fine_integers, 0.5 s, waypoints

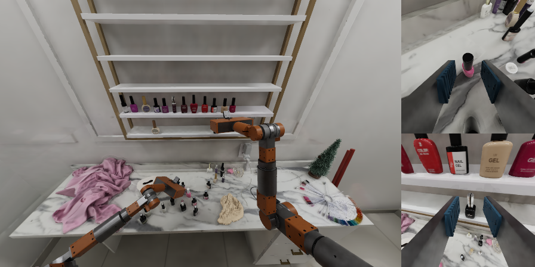R 647 -112 501, 92 20 -34, 21 -98 -1, 34. L 572 121 81, 58 -40 -71, -56 -83 0, 34. Base. Camera 56 0 811, 84 -1 -55, -1 -100 0
64700,-11199,50073,-24594,-2507,-17292,3358,57200,12139,8068,25938,-7966,10627,3388,0,0,0

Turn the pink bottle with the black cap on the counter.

64706,-11216,50072,-24595,-2507,-17293,3408,58911,11018,6905,25939,-7966,10626,2912,-1,-2,-4
